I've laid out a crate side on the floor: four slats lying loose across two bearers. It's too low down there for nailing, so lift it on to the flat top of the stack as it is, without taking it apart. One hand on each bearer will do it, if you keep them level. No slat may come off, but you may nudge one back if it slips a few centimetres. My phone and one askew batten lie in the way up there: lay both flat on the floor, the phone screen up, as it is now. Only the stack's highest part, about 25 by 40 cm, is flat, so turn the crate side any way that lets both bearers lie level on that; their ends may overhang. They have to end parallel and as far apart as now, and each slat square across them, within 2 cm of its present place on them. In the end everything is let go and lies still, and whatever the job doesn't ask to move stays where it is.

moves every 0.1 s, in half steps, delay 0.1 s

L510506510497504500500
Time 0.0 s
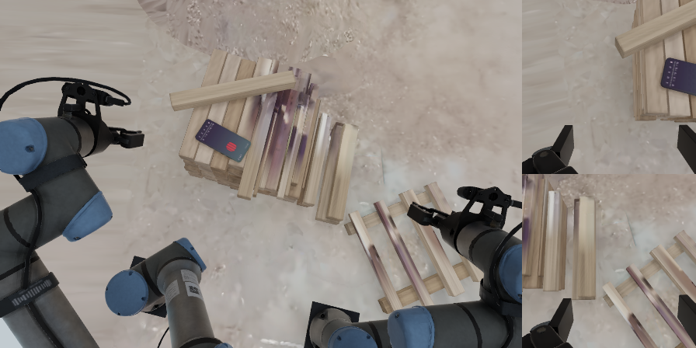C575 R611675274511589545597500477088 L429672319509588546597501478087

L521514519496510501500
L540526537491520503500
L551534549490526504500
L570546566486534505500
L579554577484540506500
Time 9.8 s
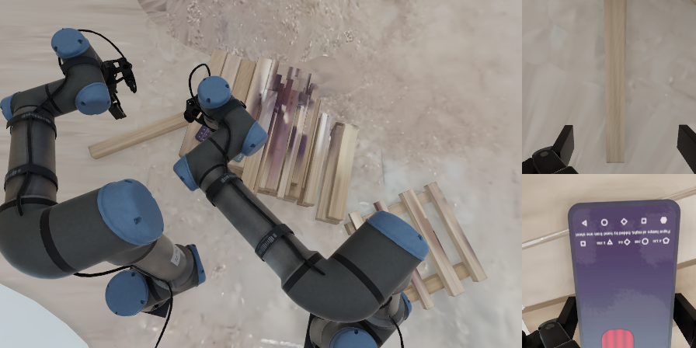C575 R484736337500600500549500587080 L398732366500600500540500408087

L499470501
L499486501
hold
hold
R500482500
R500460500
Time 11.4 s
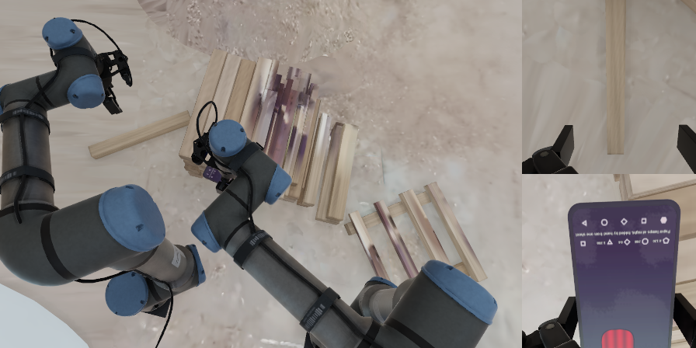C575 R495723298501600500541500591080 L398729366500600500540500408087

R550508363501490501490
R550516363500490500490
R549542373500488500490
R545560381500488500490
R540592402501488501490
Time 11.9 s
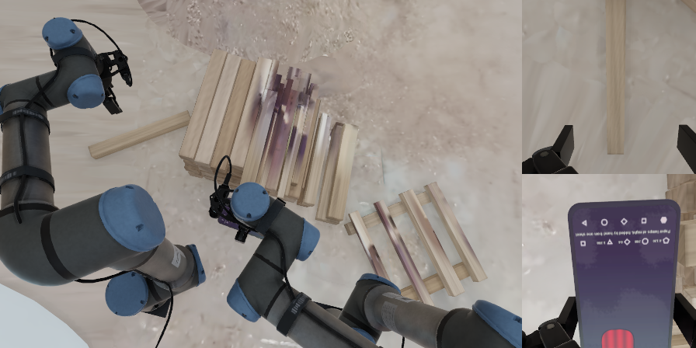C575 R507730268501600500532500595080 L398729366500600500540500408087

R536608418501488501490
R526628446501488501490
R520636463500488500490
R512644483500490500490
R510646493500490500490
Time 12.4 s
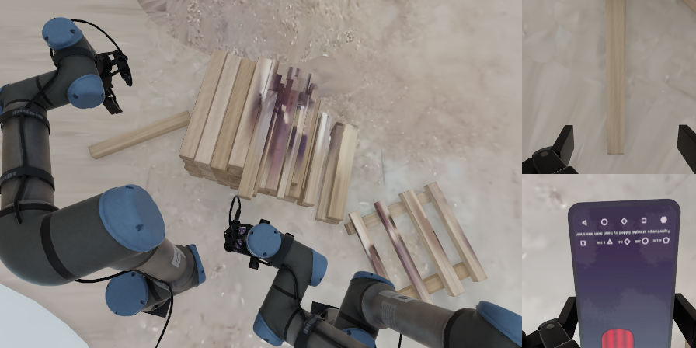C575 R513759255500600500524500597080 L398729366500600500540500408087

R508646500500490500490
R507646502500490500490
R507638502500492500490
R504630502500494500490
R504602502
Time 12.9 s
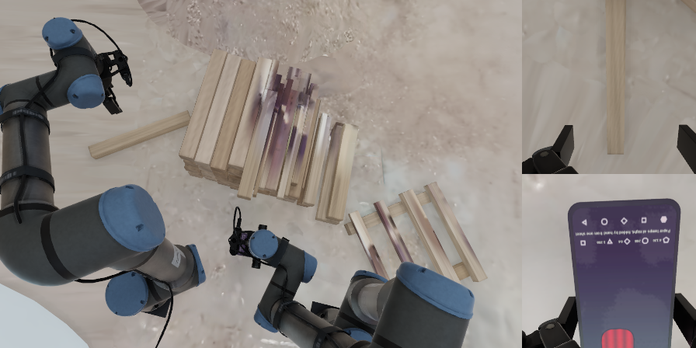C575 R514789255500600500517500599080 L398729366500600500540500408087

R501582501
R500550500
R500536500
R500514500
R500506500
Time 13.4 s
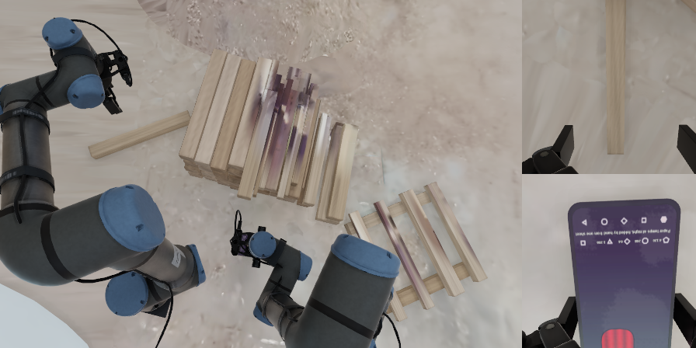C575 R515804255500600500516500599080 L398729366500600500540500408087

hold
hold
R499498501500498500514 L520496492
R499498501500498500508 L539494486
R499498501500500500508 L580488472500502497500
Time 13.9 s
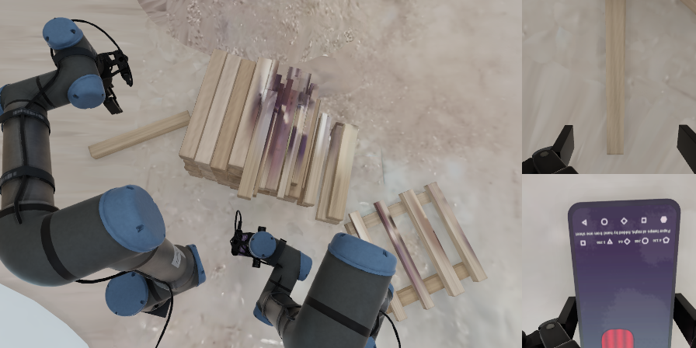C575 R515804255500600500515500599082 L400728365500600500540500408087

R500500500500502500507 L603486464502502496500
R500480500 L630484455503502494500
R500460500 L638486454503500494500
R513428499500498500500 L642486453503500494500
R525416501501496501500 L640488454502500496500
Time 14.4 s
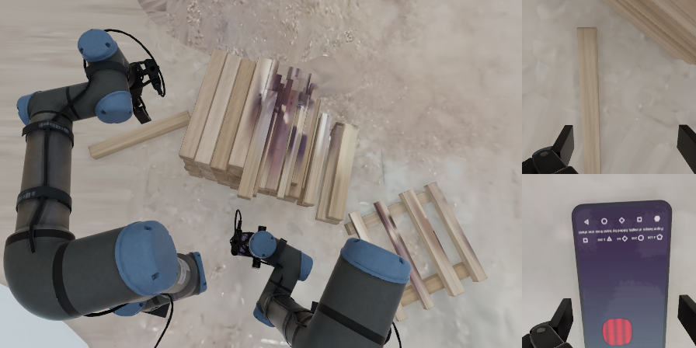C575 R515798255500600500516500599088 L428725356504600502540500408087

R565416500500494503500 L642492453502500496500
R593428501500492503500 L643494454502502493500
R620432497500488503500 L643496454502502493500
R623432498501488504500 L642498456503502494500
R628432496501488504500 L642500456502500496500
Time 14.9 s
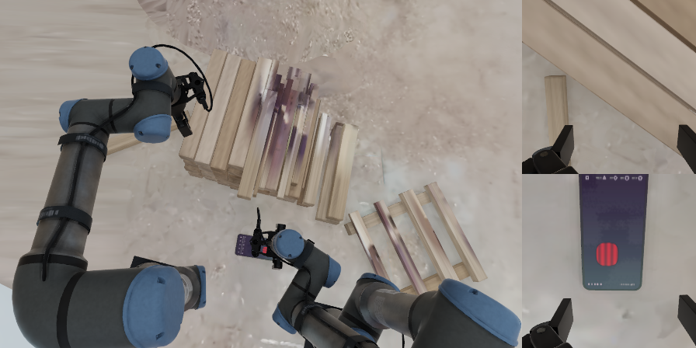C575 R533781255498600500510500600088 L457724347508600503539500408087

R627432499500488506500 L642502456503500494500
R630436496498488504500 L643504457
R632440495498488504500 L645506456503500494500
R633450494501488504500 L643506457500502494500
R638458492501486504500 L643506457502502493500
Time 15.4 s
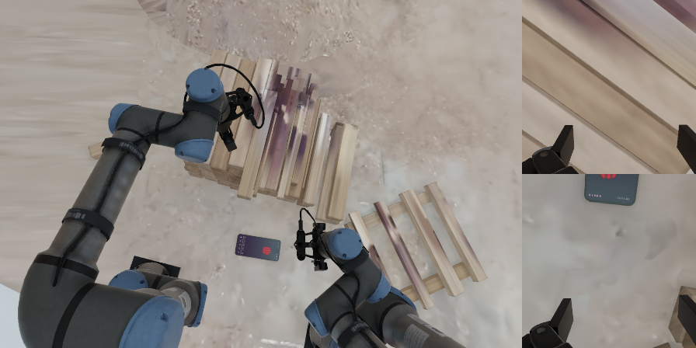C575 R563767255495600500500500600088 L490724338512599505539500408087

R642474488500486506500 L642508459
R642484486498486504500 L643506457503500494500
R641508481498488504500 L642508459
R638524478498488504500 L643512457503500494500
R635542473500488506500 L642520459502502496500
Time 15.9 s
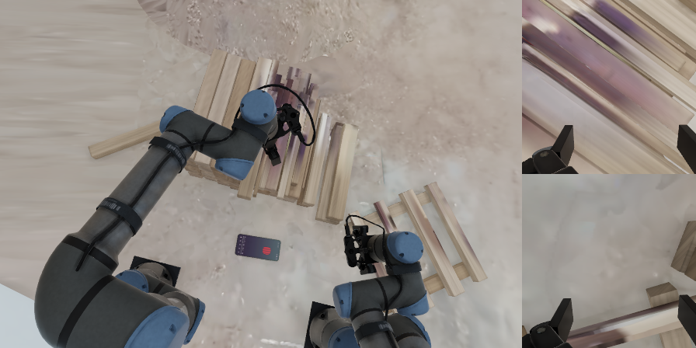C575 R599764251491600499488500599088 L526726327516598507539500408087

R630548469500486506500 L639524459502502493500
R629548462498486504500 L639530459
R630542458498488504500 L639534459502500496500
R633534453498488504500 L639540461502500496500
R633528450498488504500 L636544461503500494500
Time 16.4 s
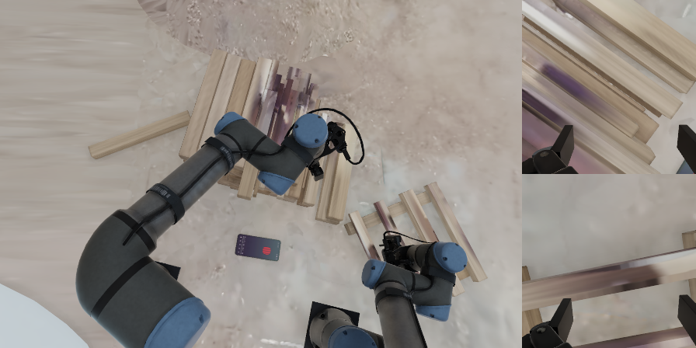C575 R626773244488599497479500598088 L554732319520598508538500408087

R632520446498488504500 L634550463502500493500
R631516441498488504500 L633556461
R630510437498488504500 L632560462502502496500
R631506436498488504500 L630564461502502496500
R620504441498490504500 L629564462503502494500
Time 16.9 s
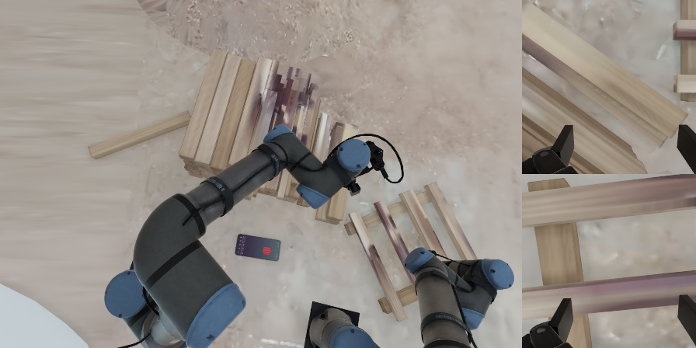C575 R656777231485599495470500595088 L585743311524597510538500407087

R608504446498490504500 L627566464
R575502460498492504500 L627566464502500496500
R554500469500494503500 L627568464502500496500
R523502487 L629566462502500493500
R510502493 L629566462503502494500
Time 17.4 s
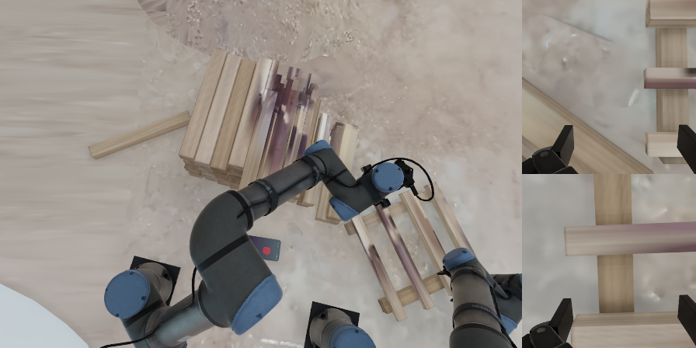C575 R676777221483598494464500593088 L615758303528595511537500407087

L627566461
L627568461502502496500
L617564465
L607560469502500496500
L577544475
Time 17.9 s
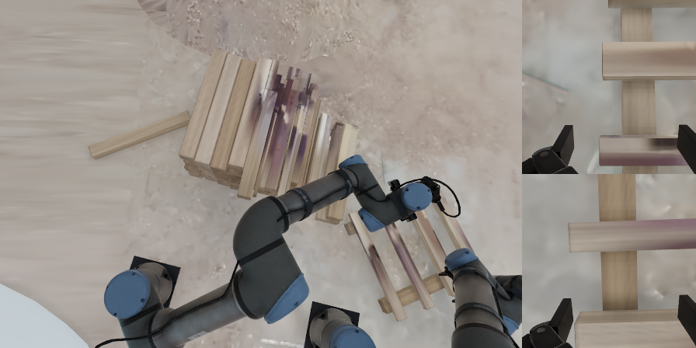C575 R676777221483598494463500593088 L643772295532594513537500407087

L553534481
L523516490
L509510495
L500504497
L500504497
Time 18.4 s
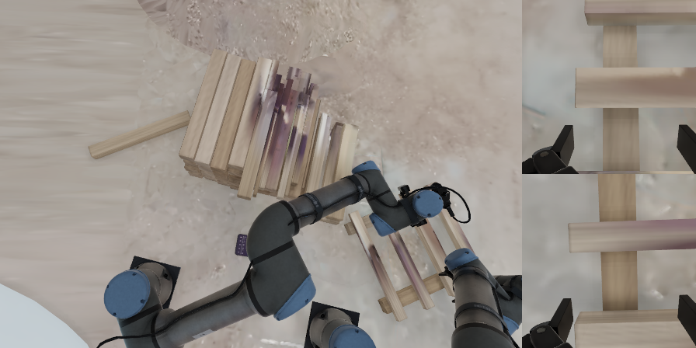C575 R676777221483598494463500593088 L653777293533594513537500407087

hold
L499504496
L500504497
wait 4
R499518499 L499516501
R497536497 L499534501
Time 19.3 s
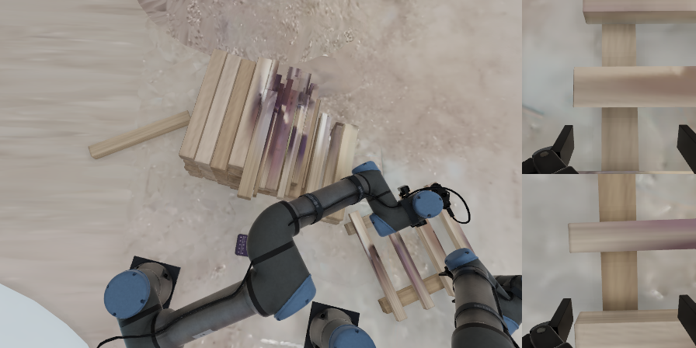C575 R677777221483598494463500593088 L653778292533594513537500407087

R497560497500500500492 L499558501500500497491
R499570499500500500492 L499570501499500499491
R499576499500500500485 L499576501500500500486
R499574499500500500492 L499574501500500500494
R499558499500500500493 L500556503500500500494
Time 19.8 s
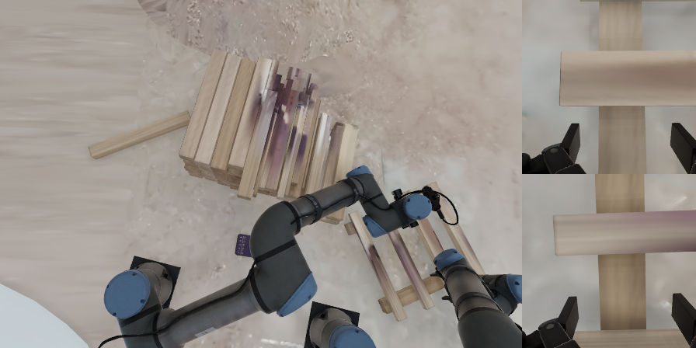C575 R676791221483598494463500593077 L653791292533593513537500407075

R499544499 L500542500
R499520499500500500460 L499522501500500500460
R499510499500500500460 L500508503500500500460
R500500500500500500460 L499500501500500500460
R500500500500500500460 L501496501500500500460
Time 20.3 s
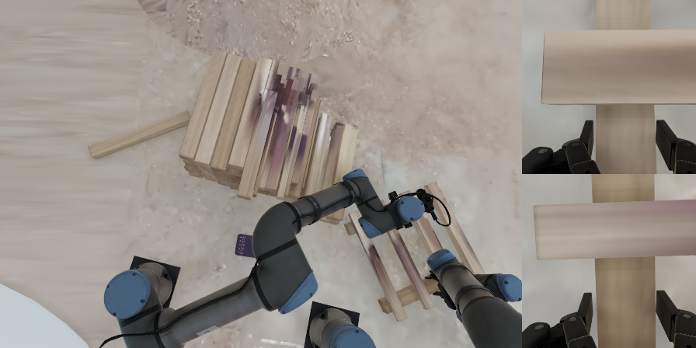C575 R676798221483598494463500593047 L653798292533593513537500407047

R497494497500500500460 L500500500500500500460
R500496500500500500460 L500500500500500500460
R500496500500500500460 L500498500500500500460
R500496500 L500498500
R501496501
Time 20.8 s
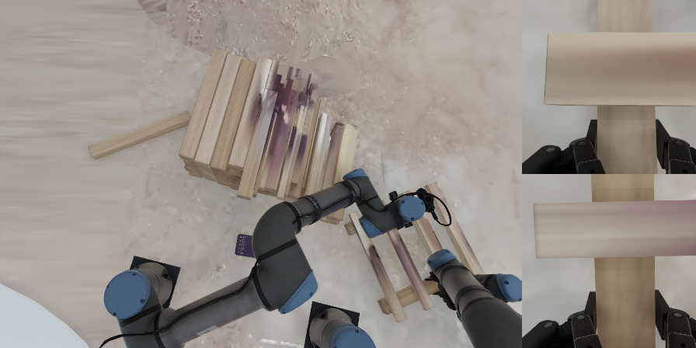C575 R676798220482598493463500593047 L653798292533593513537500407047

hold
hold
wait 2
R500482500 L500482500
R500466500 L500466500
R500436500 L501432501
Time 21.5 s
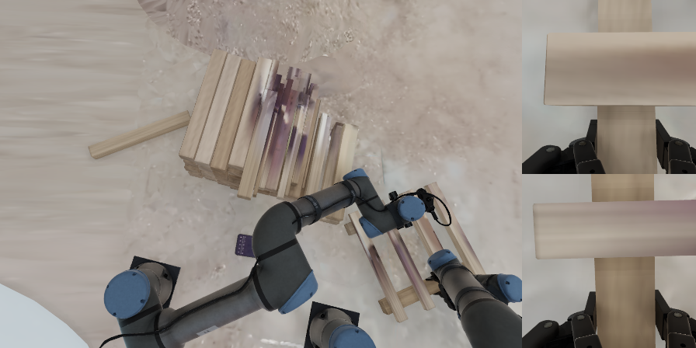C575 R676794220482598493463500593047 L652797292532594513537500407047

R501418501 L503404503
R501388501 L503374503
R501374501 L504358502
R497362506 L497350506
R493362510 L491348511
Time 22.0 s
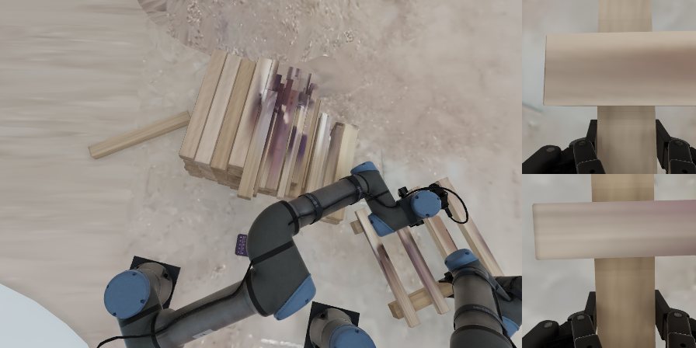C575 R675770220482598493463500593047 L652772292532594513537500407047

R474376524499496499490 L467362523501496499490
R461390534499494499490 L446378531501494499490
R437414553500490500490 L415400546501490499490
R427426562501488499490 L399414553500488497490
R415442573500486500490 L384426564500486497490
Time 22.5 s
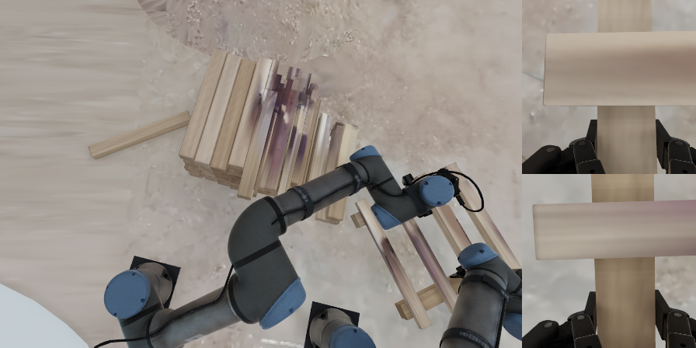C575 R667747228483598492460500591047 L640750298532594514541500409047

R411446572500486500490 L383430562500488497490
R411450574500488500490 L380434562501488499490
R411446574500486500490 L380436562501488499490
R410450573500488500490 L382436561503486497490
R409448576500488500490 L382438563503488497490
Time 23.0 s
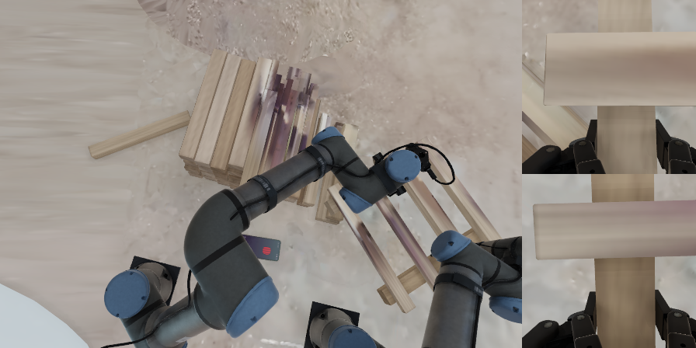C575 R644734246484598490449500586047 L610736313530594517551500414047

R404452576500490500490 L380440565501490499490
R399454577500490500490 L380444568501492499490
R392458575500494500490 L380448568501494499490
R391460577 L381450572
R385462576 L381454575
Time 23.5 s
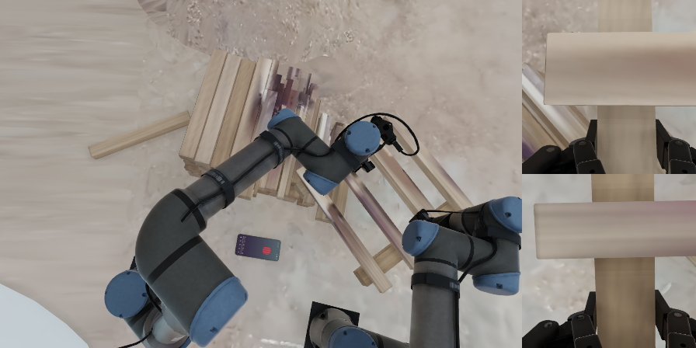C575 R623725262485598490444500583047 L585726327529594520556500417047

R383466576 L381458575
R378470572 L383462576
R377474570500502500490 L387464578501502499490
R376480569500506500490 L390472578500506500490
R376484569500508500490 L392474578500508500490
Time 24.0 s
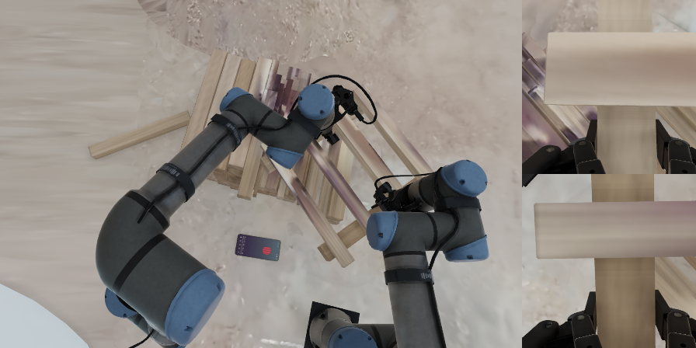C575 R593717280485598490445500584047 L556718346530594519555500416047

R373488566500512500490 L398480578501512499490
R372490565500512500490 L401480578501512499490
R370494563500514500490 L404486578501514499490
R369496562500514500490 L406486579501514499490
R369496562500516500490 L409490579501516499490
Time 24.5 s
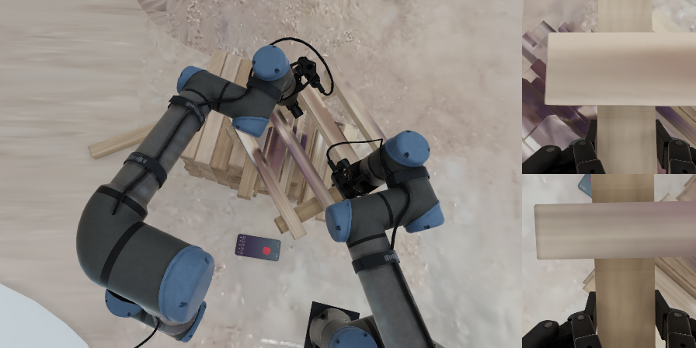C575 R567715293484598491453500588047 L535716362531594516547499412047

R366496561500516500490 L409492579500516500490
R367498563500516500490 L409492579500518500490
R366500561500516500490 L409492576501518499490
R367500563500516500490 L409494576501516499490
R367498563500516500490 L411494574501516499490
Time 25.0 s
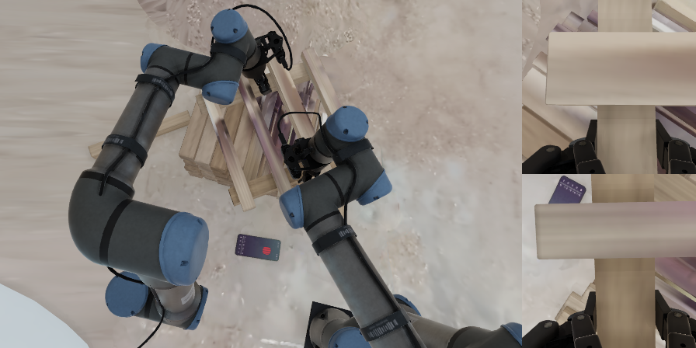C575 R533715308483598494466500594047 L512715381534593511533499406047

R367498566500516500490 L411494574500516500490
R367498566500518500490 L411494574503516500490
R376500560500516500490 L417494569503514500490
R388502555500514500490 L424496562501514499490
R414518542500510500490 L442510549500512500490
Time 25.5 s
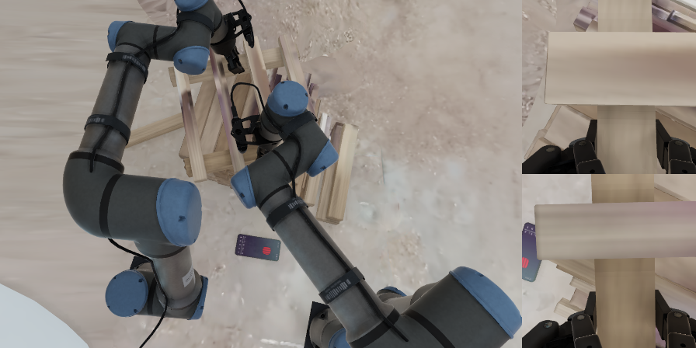C575 R505714322482598496479500598047 L493715397535593508522500402047

R434532534500508500490 L455526537500508500490
R463552518 L475546520
R477560513 L485554514
R493554504 L497550506
R497542503 L497536503
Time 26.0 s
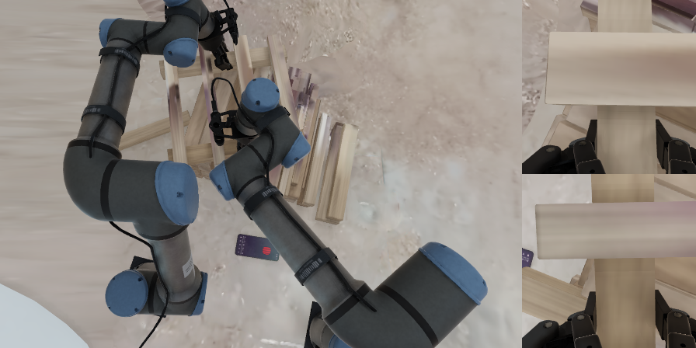C575 R495723327482598496482500598047 L487723401535593506518499402047

R499526501 L499522501
R500522500 L499516501
R499512501 L500508503
R500506500
hold
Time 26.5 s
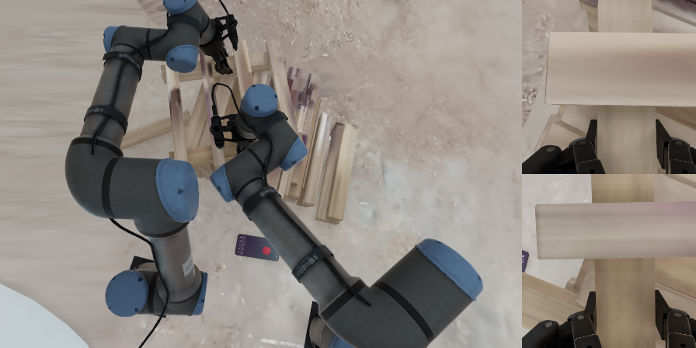C575 R495728327482598496482500598047 L486728402535593506518499402047

L500496503
L500496503
L499496501
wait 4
R499500501500500500540 L501498499500502500540
R499500501500500500540 L501498499500502500540
R500500500500500500540 L501498499500502500540
R501502499500500500534 L500502497500500500533
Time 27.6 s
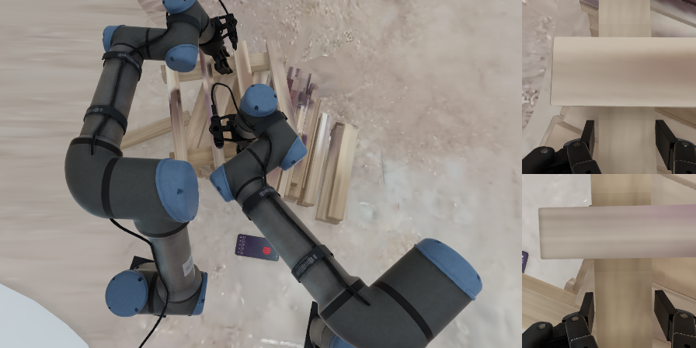C575 R495728327482598497482500598067 L486727402535593507518500402066

R501490499500500500521 L499492499500500500521
R500478500500500500508 L500480500500500500509
R500452500 L500454500
R500436500 L500438500
R503412494 L499416496
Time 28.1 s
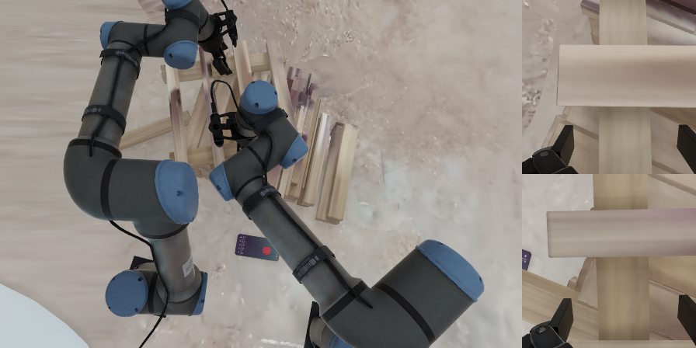C575 R495721327482598496482500598088 L486721402535593507518500402087

R506404492 L497406491
R517410471 L488410470
R524424456 L482426451
R526446454 L481450450
R520462465 L487466463
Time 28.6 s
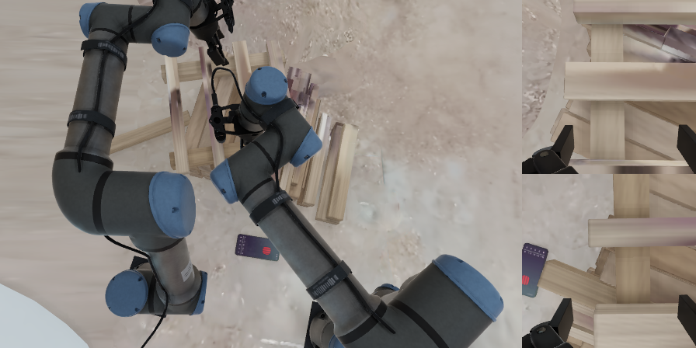C575 R498704321482598497482500598088 L484703396535593507518500402087

R511484482 L494486481
R505494490 L497496491
hold
hold
hold
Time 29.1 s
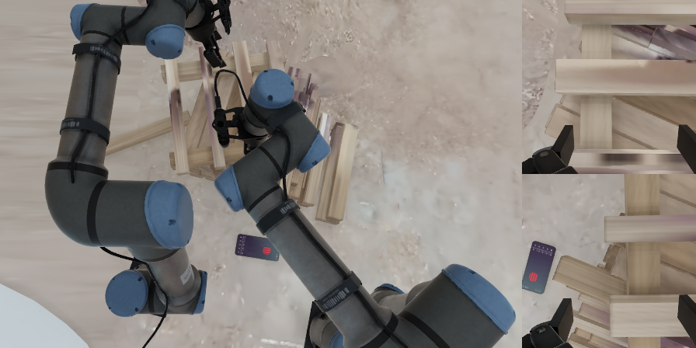C575 R500701318482598497482500598088 L483700392535593507518500402087

hold
hold
hold
hold
hold
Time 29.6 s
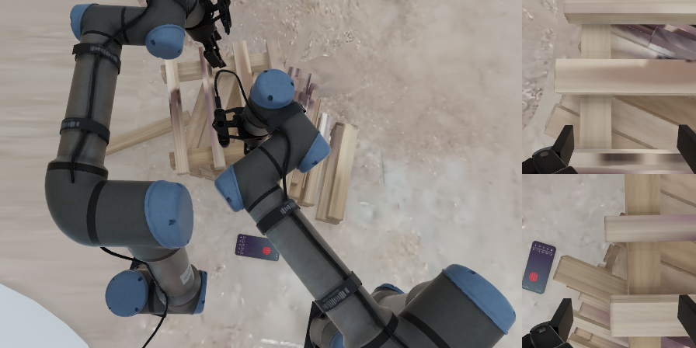C575 R500701318482598496482500598088 L483700392535593507518500402087

hold
hold
hold
hold
hold
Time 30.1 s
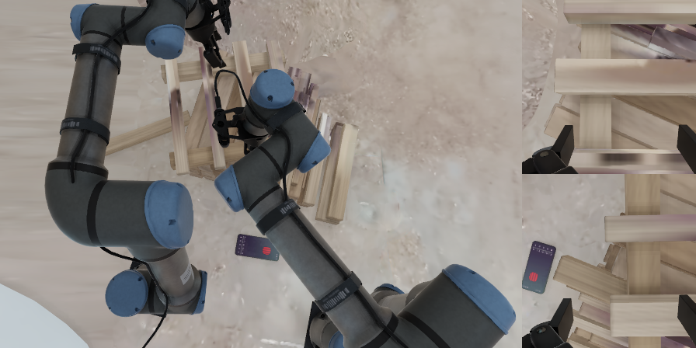C575 R500701318482598496482500598088 L483700392535593507518500402087

done
